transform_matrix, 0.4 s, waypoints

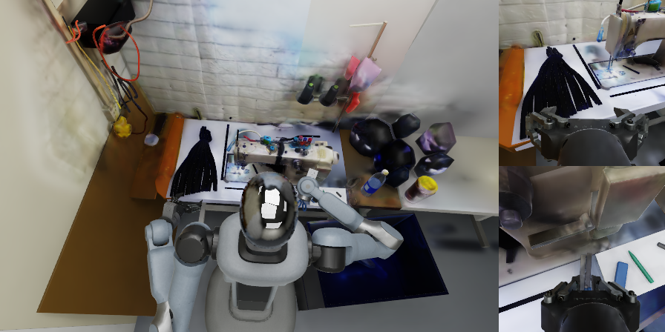R 415 -241 44, 38 -14 -92, -34 -94 0, 20. L 299 323 140, 77 -22 -59, -28 -96 -1, 103. Camera -196 44 1329, 50 1 -87, 6 -100 2
right matrix: 0.862 -0.339 0.378 0.415 -0.310 -0.941 -0.138 -0.241 0.402 0.002 -0.916 0.044; gripper: 0.020
left matrix: 0.566 -0.285 0.773 0.299 -0.178 -0.959 -0.222 0.323 0.805 -0.012 -0.594 0.140; gripper: 0.103

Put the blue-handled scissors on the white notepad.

right matrix: 0.905 0.128 0.405 0.421 0.117 -0.992 0.052 -0.332 0.408 0.001 -0.913 0.045; gripper: 0.008
